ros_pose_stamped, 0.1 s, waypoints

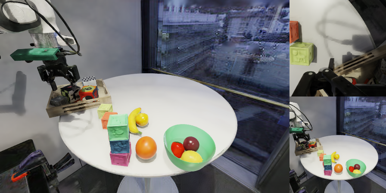R 365 175 153, 1 -1 -100, -68 73 -2, 80. Camera 253 -419 400, 60 63 -48, 72 -69 -1
pose: {position: {x: 0.3653, y: 0.1755, z: 0.1533}, orientation: {x: -0.364, y: 0.931, z: -0.007, w: 0.004}}
gripper: {position: 0.0801}

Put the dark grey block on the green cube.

pose: {position: {x: 0.3630, y: 0.2692, z: 0.1352}, orientation: {x: -0.335, y: 0.942, z: -0.001, w: -0.003}}
gripper: {position: 0.0803}
